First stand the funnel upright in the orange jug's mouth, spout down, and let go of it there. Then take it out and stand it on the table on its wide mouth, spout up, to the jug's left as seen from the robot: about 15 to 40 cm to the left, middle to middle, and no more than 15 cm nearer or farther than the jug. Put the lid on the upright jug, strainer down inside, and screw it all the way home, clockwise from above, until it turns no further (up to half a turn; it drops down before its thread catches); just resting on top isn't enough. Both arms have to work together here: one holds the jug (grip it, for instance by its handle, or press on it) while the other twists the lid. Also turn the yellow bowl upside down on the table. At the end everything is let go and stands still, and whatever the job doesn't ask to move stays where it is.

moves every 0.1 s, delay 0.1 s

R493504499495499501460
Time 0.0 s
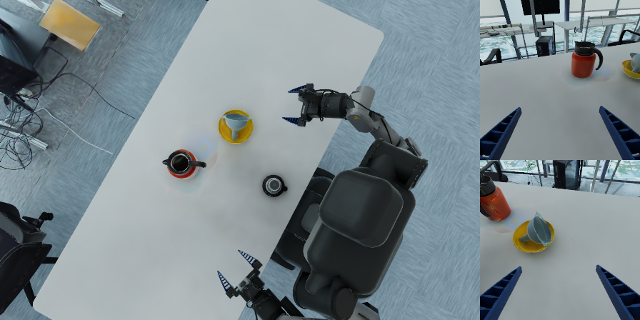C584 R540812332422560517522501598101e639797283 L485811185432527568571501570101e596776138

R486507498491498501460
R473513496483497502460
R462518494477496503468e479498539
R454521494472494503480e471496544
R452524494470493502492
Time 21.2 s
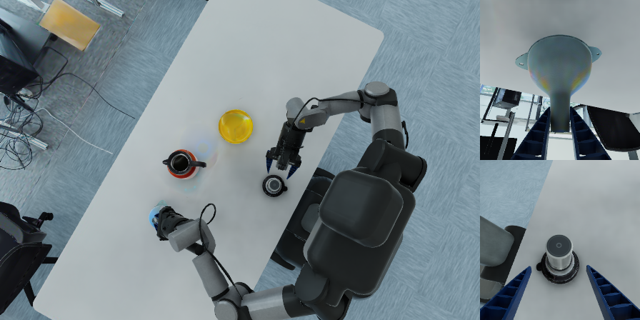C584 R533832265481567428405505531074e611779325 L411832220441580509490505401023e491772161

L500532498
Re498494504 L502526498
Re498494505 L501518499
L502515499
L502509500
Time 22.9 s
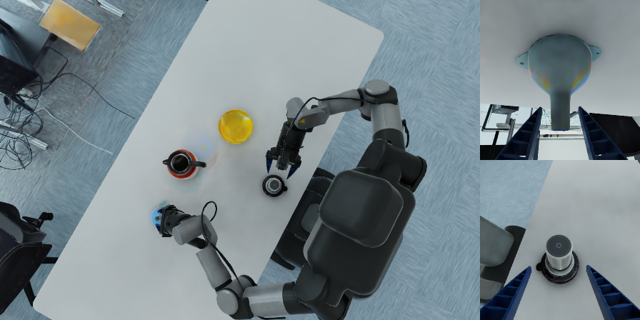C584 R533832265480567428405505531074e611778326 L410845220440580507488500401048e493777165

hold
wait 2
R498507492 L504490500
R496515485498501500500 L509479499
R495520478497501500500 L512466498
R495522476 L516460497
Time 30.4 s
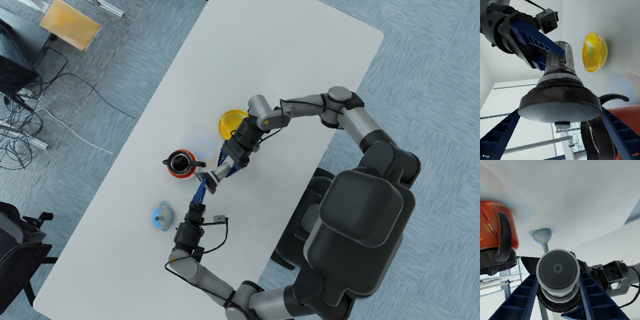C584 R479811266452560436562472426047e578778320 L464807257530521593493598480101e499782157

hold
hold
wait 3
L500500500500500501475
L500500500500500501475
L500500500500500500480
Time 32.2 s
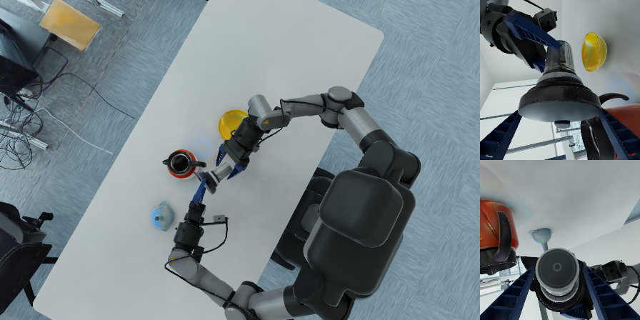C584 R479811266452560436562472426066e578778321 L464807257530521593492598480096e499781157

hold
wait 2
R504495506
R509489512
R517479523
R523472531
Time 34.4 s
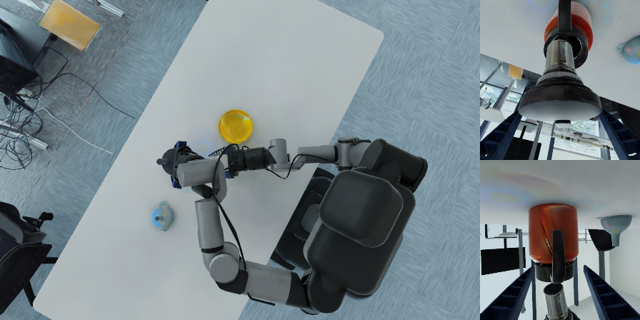C584 R462836276406533492508500400067e596806283 L435792274454588515490512401096e486737200

R482502499 L494493507491496506490e521484534
R491501499 L493495501495498504490
R496499500 L499498502
hold
hold
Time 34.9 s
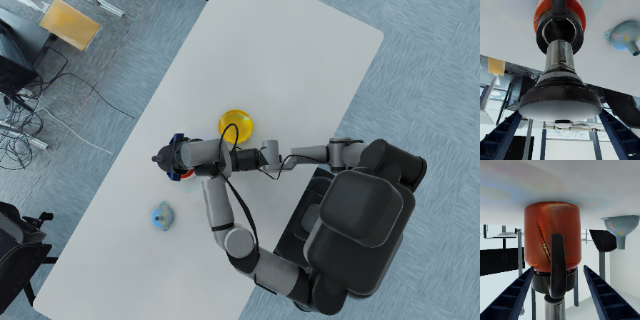C584 R456837275406533493508500400067e588805283 L433790276448585503494500400096e494733214

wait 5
R500499500500500500460 L500509500
R500498500500500500460 L500519500500499501490
R500499500500500500460 L502537498500499502490
R500500500500500500465 L504550499
R500501500500500500478 L504552498499501501490
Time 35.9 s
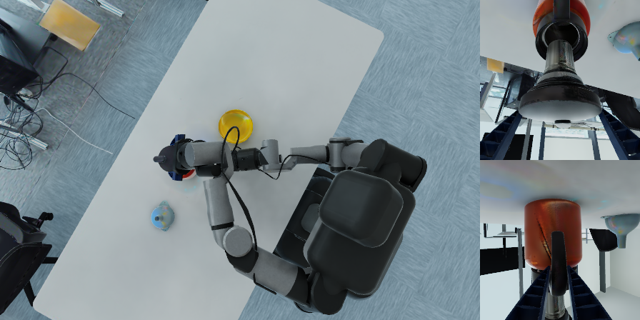C584 R456836275406532493508500400022e588805283 L433799277445584504495501400096e493737214

R501501500500500500479 L503545498499500502490e501517502
R501500499500500500479 L503532499e502509503
R500500499500500500479 L502521498
L500510498
L501505499
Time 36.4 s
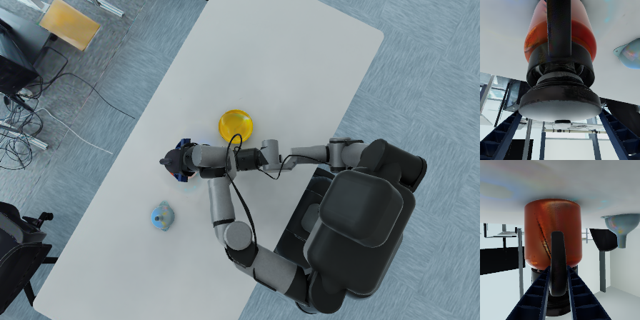C584 R456836275406532493508500400021e588805283 L434816276444583503495500400096e494744214

hold
hold
L500506500500500501508
L501511500
L502514499
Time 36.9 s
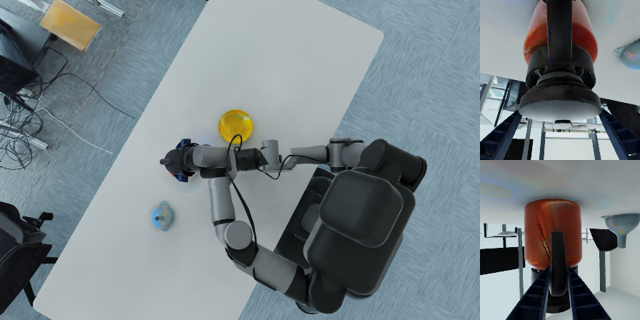C584 R456836275406532493508500400021e588805283 L434817276443582503495500400096e494745214

L502512499
L500509499
L500508500
L500506500
L501505500
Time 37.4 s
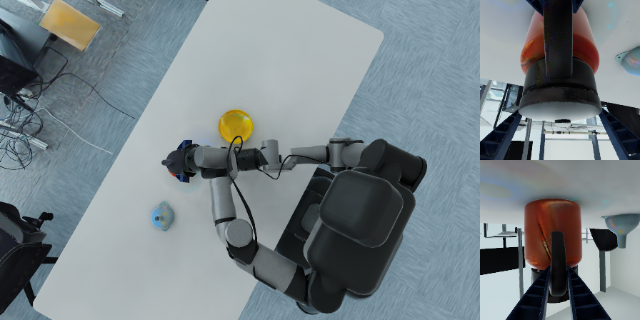C584 R456836275406532493508500400021e588805283 L434822276443582503495500400096e494747215

L500503500
L500502500
hold
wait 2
L500501500500506501490
L500501500500512501490
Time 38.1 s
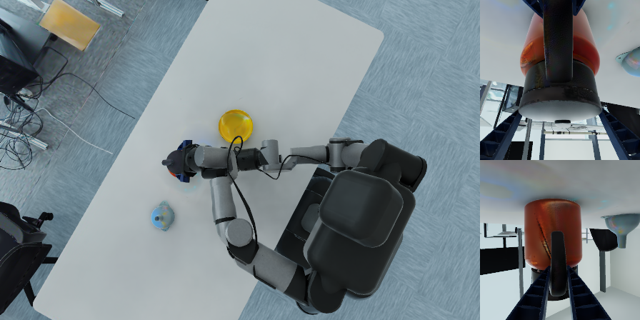C584 R456836275406532493508500400021e588805283 L434823276443582504493500400096e494748214

L501501501500520500490
L501501501500526500490
L501501501500529500490
L501501500500530499490
L501502499500529499490
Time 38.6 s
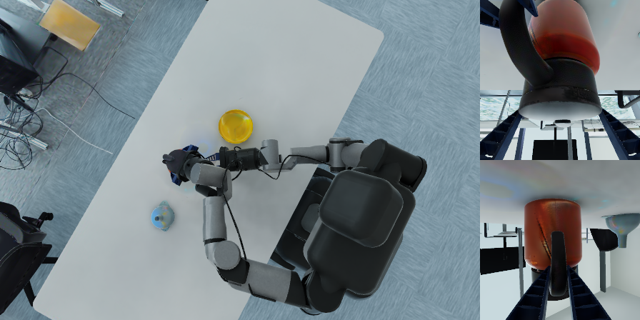C584 R456836276406532493508500400021e588805283 L434822277449582528451499413096e486745198

L501502499500529499490
L502502499500526499490
L501502498501521499490
L501502499500519499490
L501502499500518499490
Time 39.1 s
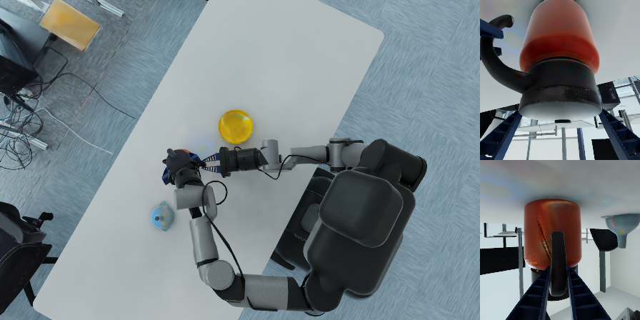C584 R456836276406532493508500400021e588805283 L434822278469582548415499447096e483745186

L501502499500517499490e501515495
L501502499500516499490
L501502499500513499490
L501502499500511499490
L501502499500511499490
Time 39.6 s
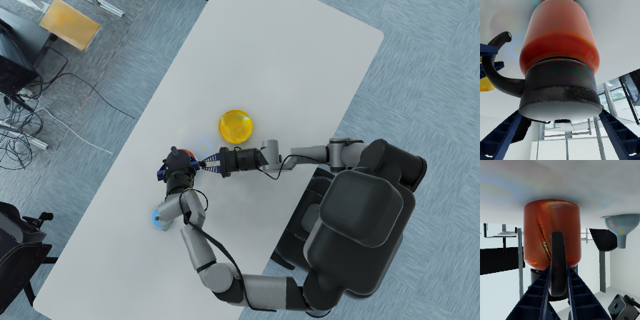C584 R456836275406532493508500400021e588805283 L435822278485582556403499475096e483750186

L501502498500510499490
L501502499500509499490
L501502499500508499490
R500500502 L500502498499504499490
R500500503 L500502497
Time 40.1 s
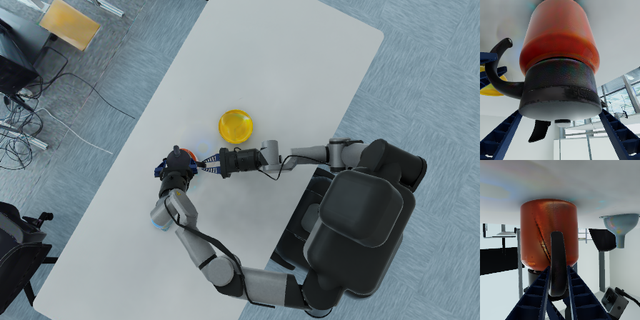C584 R456836275406532492508500400022e588805283 L435822279495581558400499492096e484753190

R500500503 L500502497
R500500503 L500502497
R500500503 L500502497
R500500502 L500502497
R500500502 L500501497
R500500502 L500501498
R500500502 L500501498
R500500502 L500501498
R500500502 L500501498
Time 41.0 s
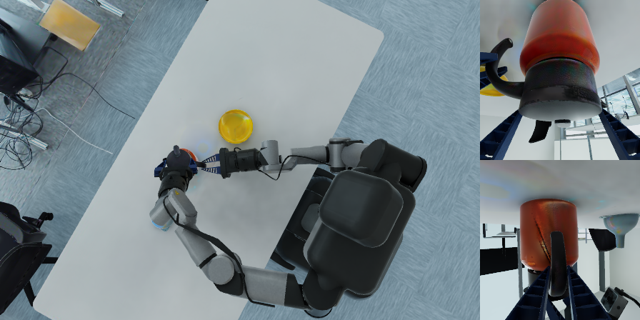C584 R456836275406532492508500400022e588805283 L435822279495582558400500492096e485753191

R500500502 L500501498
R500500502 L500501498
R500500502500500500518 L500501498500500500514
R500500502500500500518 L500501498500500500506
R500500502500500500515 L501501498500500500505
R500499497 L502500501
R500500497
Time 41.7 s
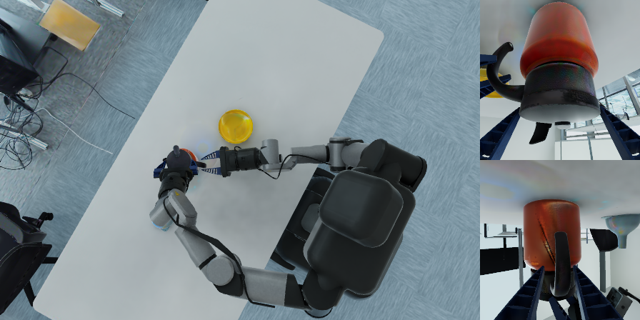C584 R456837276406532493508500400038e589805283 L435823278495582557400499492101e485753191

R500500498
hold
R510497500 L500490502
R520493501 L500481503
R537490506503499497500 L500470497
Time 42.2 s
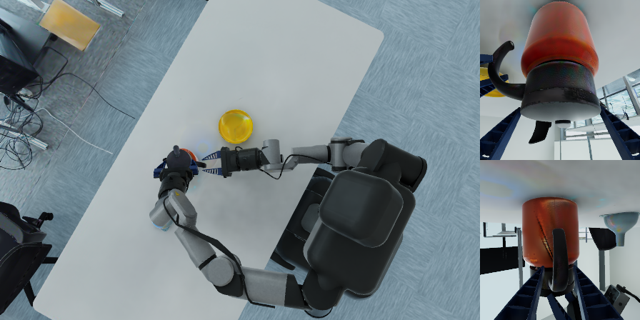C584 R458835275405532492508500400038e591805285 L435821278495582557400500492101e484752190

R548486510505498495500 L501466491
R549484522513495488500 L499473489
R547485530521491480500 L500483491
R543488535525489479500 L501492496
R540494535525488479500 L500496499
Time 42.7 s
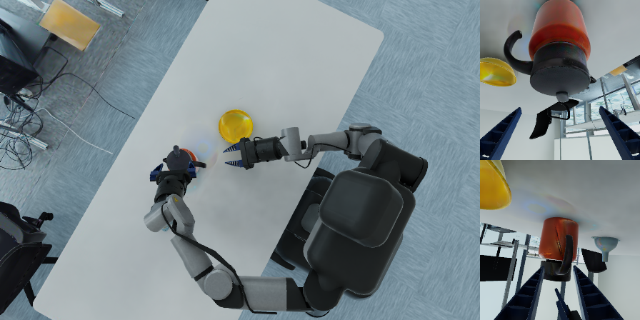C584 R482830284417555493520518404038e606802297 L435810274495582558400500492101e482746184

R540513535525489478500e496469548
R538523534525489479500
R534530528521490481500
R528528524517491484500
R521522517512494488500
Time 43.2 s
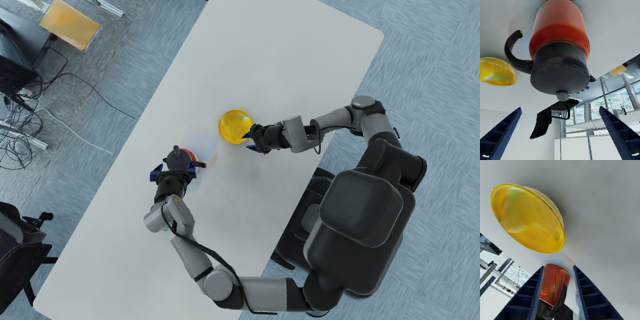C584 R501839301443582507549541423038e604790316 L435809274495582558400500492101e482746183

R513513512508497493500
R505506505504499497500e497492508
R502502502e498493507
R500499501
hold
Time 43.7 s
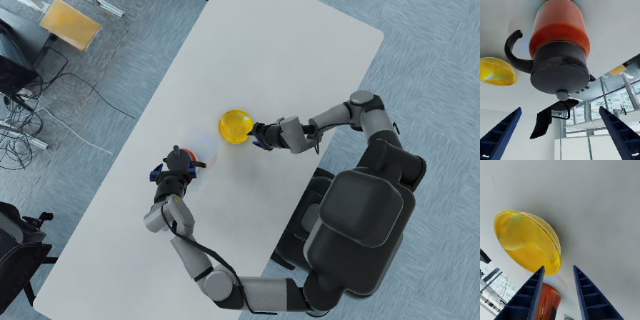C584 R506844304450585513556544429038e603787319 L435809274495582558400500492101e482745183

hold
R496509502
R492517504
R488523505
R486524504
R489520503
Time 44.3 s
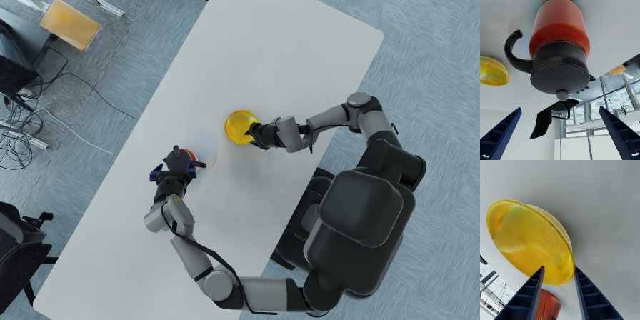C584 R502851306450586514556544430038e601788318 L435809274495582558400500492101e482745183

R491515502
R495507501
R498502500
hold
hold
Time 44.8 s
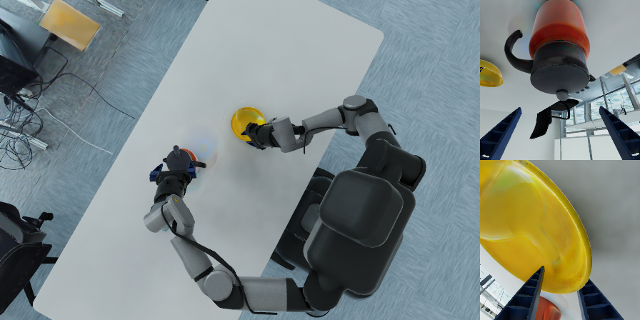C584 R500856307450586514556544429039e599789317 L435809274495582558400500492101e482745183

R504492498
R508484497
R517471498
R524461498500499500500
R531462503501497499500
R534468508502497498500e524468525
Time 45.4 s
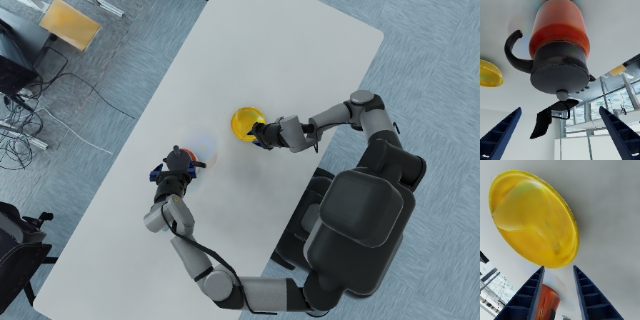C584 R507844305450586512557543431039e604785321 L435809274495582558400500492101e482745183

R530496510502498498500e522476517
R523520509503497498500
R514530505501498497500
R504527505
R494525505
